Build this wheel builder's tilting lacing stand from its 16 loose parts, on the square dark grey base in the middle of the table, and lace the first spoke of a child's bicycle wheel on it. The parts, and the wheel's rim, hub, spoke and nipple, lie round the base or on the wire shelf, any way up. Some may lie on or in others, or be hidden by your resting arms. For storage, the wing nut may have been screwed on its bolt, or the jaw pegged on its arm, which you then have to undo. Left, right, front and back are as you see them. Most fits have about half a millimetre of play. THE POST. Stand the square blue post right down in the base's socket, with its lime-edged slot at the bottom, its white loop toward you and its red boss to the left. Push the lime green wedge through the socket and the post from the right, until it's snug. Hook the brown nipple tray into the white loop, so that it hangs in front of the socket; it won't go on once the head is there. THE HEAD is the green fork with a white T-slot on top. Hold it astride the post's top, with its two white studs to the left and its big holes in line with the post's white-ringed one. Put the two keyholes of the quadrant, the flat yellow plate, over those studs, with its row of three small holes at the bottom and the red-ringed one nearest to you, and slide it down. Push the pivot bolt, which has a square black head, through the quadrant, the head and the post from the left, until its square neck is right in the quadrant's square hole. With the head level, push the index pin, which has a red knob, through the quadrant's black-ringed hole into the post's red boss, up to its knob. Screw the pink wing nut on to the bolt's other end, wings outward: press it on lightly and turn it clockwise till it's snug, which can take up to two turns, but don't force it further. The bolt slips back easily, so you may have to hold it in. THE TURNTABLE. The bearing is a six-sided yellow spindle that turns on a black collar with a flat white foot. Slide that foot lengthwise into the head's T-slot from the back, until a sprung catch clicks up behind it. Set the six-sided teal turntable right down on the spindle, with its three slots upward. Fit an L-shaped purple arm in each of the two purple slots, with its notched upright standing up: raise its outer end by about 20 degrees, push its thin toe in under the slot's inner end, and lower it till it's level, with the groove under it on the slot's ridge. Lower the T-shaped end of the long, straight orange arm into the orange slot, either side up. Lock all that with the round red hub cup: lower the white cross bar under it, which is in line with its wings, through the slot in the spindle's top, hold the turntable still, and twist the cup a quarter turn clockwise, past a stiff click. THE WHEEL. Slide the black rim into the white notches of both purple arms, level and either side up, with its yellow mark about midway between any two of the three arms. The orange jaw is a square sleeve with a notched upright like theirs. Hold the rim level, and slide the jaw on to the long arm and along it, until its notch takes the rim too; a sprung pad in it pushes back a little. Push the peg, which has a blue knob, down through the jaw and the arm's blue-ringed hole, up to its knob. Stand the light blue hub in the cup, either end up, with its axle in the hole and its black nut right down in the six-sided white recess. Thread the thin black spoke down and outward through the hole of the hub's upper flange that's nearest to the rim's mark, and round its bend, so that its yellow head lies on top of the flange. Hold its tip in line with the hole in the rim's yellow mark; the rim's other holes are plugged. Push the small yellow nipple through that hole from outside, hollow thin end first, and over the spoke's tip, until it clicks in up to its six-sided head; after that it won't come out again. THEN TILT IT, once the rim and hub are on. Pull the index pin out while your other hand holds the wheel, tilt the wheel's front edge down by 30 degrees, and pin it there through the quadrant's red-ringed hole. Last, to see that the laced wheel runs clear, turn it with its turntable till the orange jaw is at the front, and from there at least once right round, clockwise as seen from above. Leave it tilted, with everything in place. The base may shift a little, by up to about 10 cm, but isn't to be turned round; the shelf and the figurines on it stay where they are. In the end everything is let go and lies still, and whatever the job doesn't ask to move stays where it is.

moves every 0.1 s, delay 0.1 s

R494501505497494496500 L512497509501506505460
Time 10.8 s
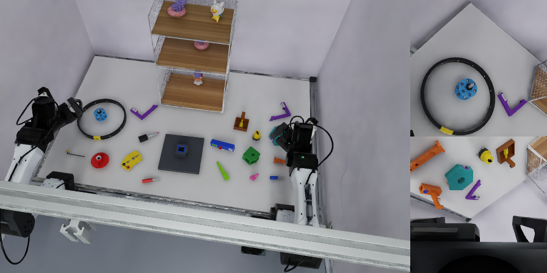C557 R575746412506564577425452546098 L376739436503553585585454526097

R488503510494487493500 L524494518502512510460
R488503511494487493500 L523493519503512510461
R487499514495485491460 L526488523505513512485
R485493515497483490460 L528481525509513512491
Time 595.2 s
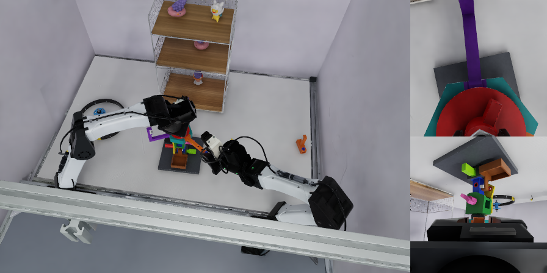C557 R498759401435549558434500425029 L477752424515588545594501466026

L498499499
L498499499
L498499499
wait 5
L499501500
L500502500
L500504500
L500506500
L500505500
L500505500
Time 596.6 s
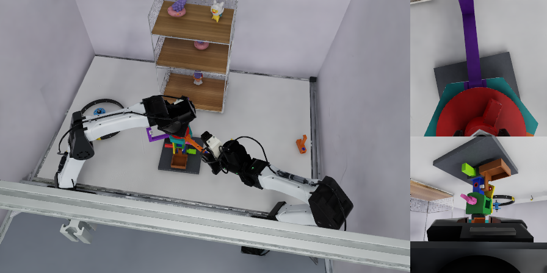C557 R498759401435549558434500425029 L477752423516588545594500466026

L500505500
L500505500
L500505500
L500505500
L500505500
L500505500
L500505500
L500505500
L500504500
L500504500
R500500500500500500471 L500504500
R500500500500500500471 L500504500
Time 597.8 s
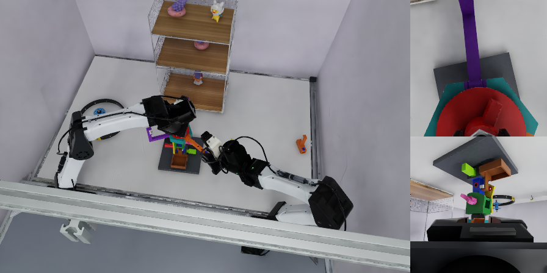C557 R498759401435549558434500425023 L477752424516588545594500466026

R500500500500500500485 L500504500
R500500500500500500489 L500504500
R500500500500500500489 L500504500
R500500500500500500489 L500504500
L500504500
L500504499
L500504499
L500504499
L500503500
L500504500
L500503499
L500504499
L503503499499508499490
L507502500499515498490
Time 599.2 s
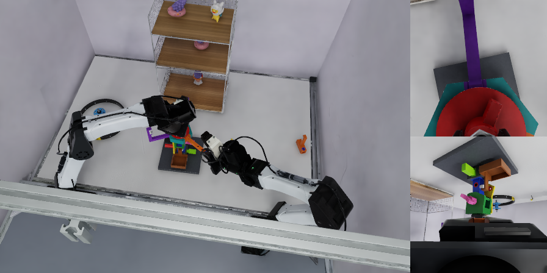C557 R498759401435549558434500425012 L477752424516588545594500466026

L507502500499520499490
L507502499499523499490
L507502498499524499490
L506502498499525499490
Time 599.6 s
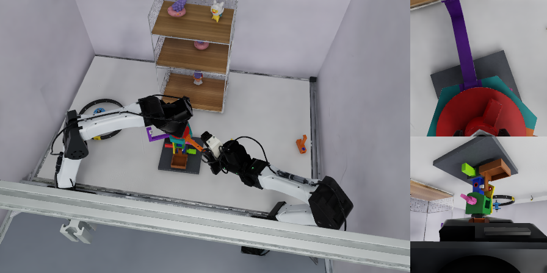C557 R498759401435549558434501425012 L477752424523587543589500454026

L506502498499525499490
L506502498499525499490
L505502497499525499490
L505503497499524500490
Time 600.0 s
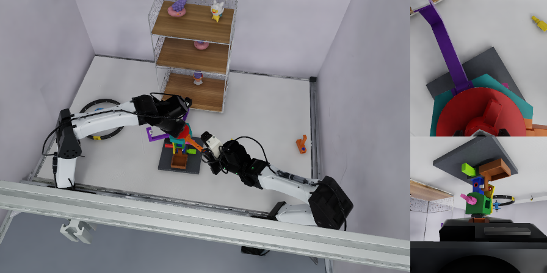C557 R498759401435549558434501425012 L477752423531587537578499437026

L505503497499524499490
L504503497499524499490
L504503496499525499490
L504503496500525500490
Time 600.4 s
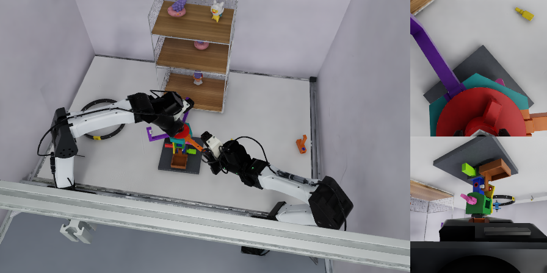C557 R498759401435549558434501425012 L477752423538587530565498424026

L503503496500525500490
L503503496500525499490
L503503495499525499490
L502504495499525499490
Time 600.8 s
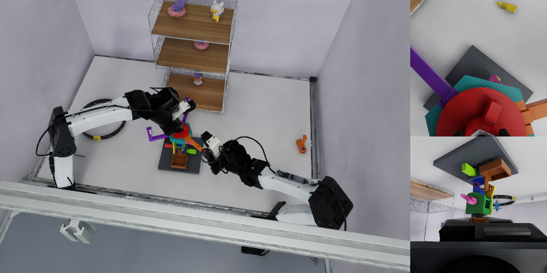C557 R498759401435549558434501425012 L477752423543587522549498413026

L502504495500524499490
L502504495500524499490
L501504495500524500490
L501504495500524500490
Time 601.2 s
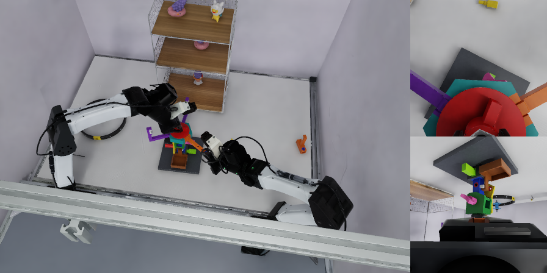C557 R498759401435549558434500425012 L477752423548587513531497405026

L501504495500524500490
L501504495500524500490
L500504495500524501490
L500504495500524501490
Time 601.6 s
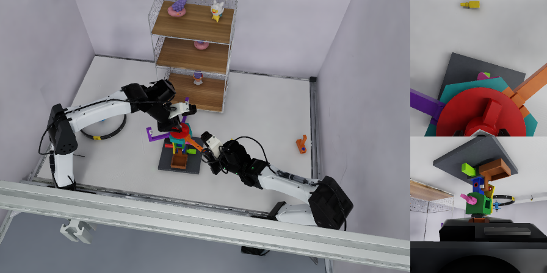C557 R498759401435549558434500425012 L477752423551586504513497401026

L499504495499524501490
L499504495499524501490
L499504495499523501490
L499504495500522501490
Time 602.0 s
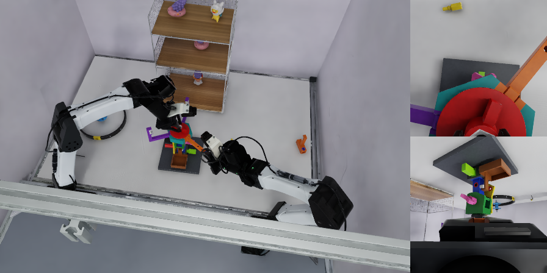C557 R498759401435549558434500425012 L477752423551586494493497400026

L499504496500522500490
L499504496500521500490
L500504498500520500490
L502503500500519500490
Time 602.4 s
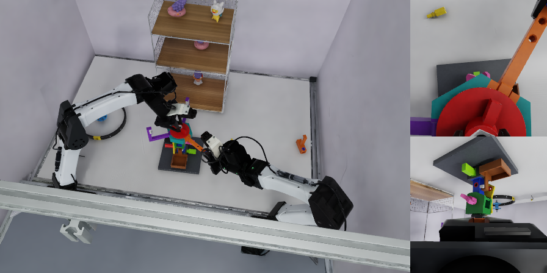C557 R498759401435549558434500425012 L478752423549586485476497403026

L501504500500515500490
L501503500500510499490
L501503499501507499490
L501504500501505500490
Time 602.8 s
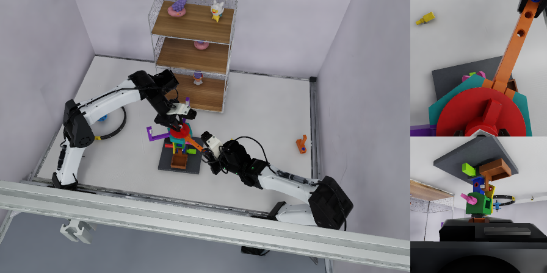C557 R499759401435549558434501425012 L478752423547586479465496406026

L501503500501504500490
L501503500500503500490
L502503500
L502503500
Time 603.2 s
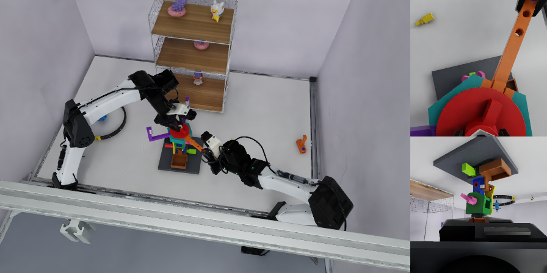C557 R498759401435549558434501425012 L478752422547586479464497407026

L501502500500501500490
L500500500499500501490
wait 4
R502505498498499499518 L499500500500500501518
R504509496497499497518 L498501500499499502518
R514494486498499499516 L494486501501494502517
R524479476499499501500 L492466503504489501500
R511466487497494508500 L494453497507482498500
